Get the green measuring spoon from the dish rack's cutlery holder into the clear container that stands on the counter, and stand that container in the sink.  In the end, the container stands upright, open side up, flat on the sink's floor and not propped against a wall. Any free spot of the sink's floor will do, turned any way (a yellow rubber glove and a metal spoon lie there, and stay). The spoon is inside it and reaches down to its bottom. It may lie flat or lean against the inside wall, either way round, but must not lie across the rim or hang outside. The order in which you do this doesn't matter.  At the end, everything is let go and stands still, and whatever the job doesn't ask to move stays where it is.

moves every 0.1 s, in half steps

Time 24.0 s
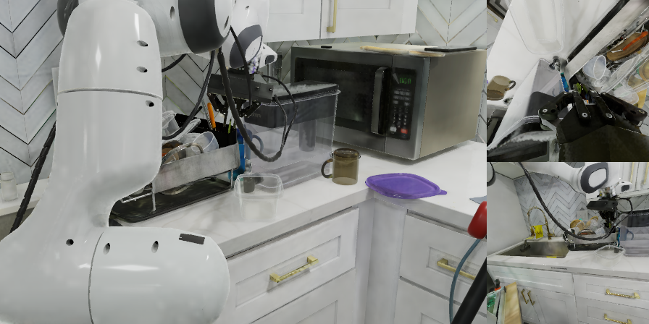C517 R494568555485589544402481504021e472497411

R497512510
R497504505
R498500504
R496500503500500500479
R497500501500500500479
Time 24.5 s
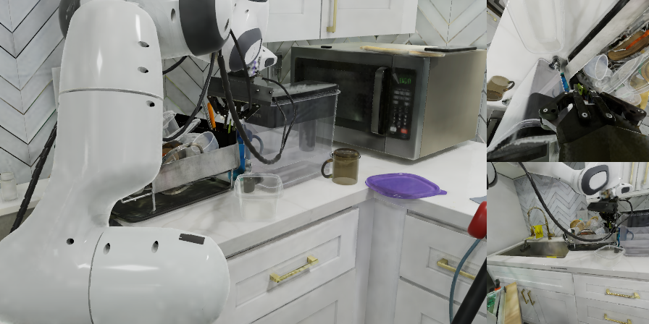C517 R494569556485589544402481504014e472498412

R497500501500500500481
R497500501500500500491
hold
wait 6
R499482497
R497466492
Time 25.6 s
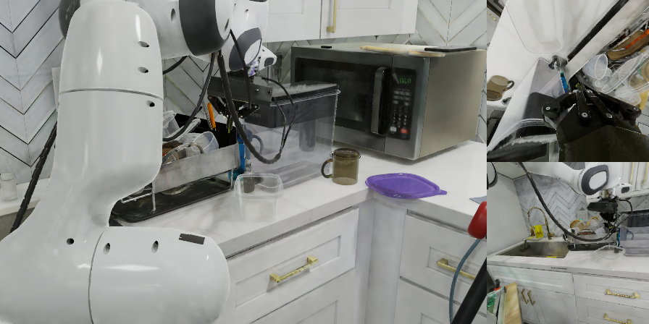C517 R493568556485588544402481504004e472498412

R496442487
R496422478
R493402470
R490392461
R490404459494502504496
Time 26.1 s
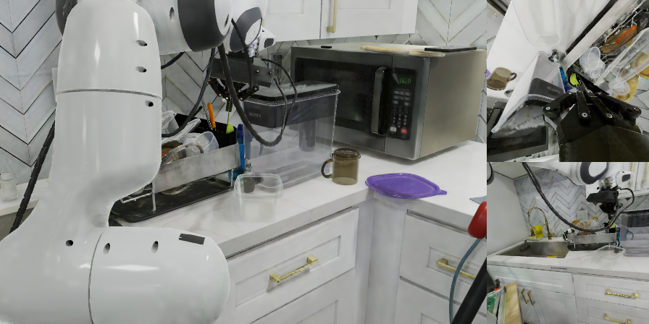C517 R493555556485587546402481503004e472497409

R491420460493502501496
R498454465491502500496
R504482471491504500496
R506498476491504500496
R507504477491504500496
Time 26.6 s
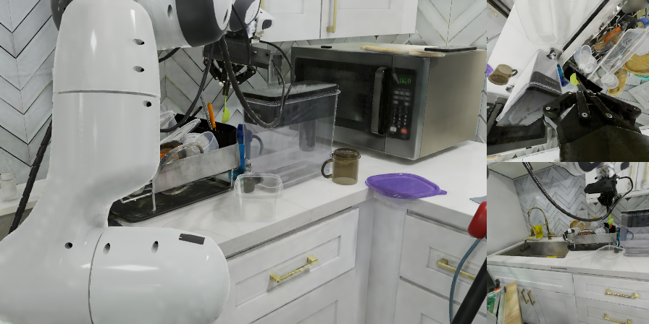C517 R491547554484587546402481502004e472495407

R506504479492504498496
R506502479492504498496
R506500480494502499496
R503496486
R500494491
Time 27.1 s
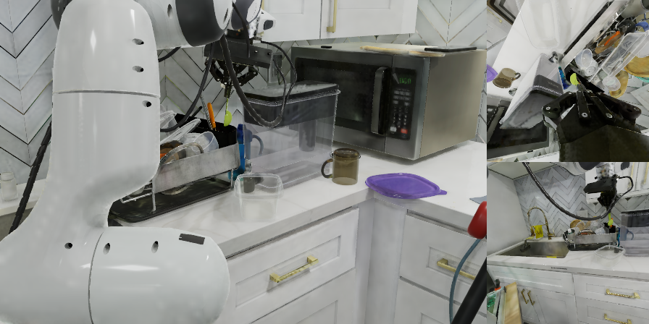C517 R493548551485589543402481504004e472495406

R498496495
R496498498
R496502500
R496504500
hold
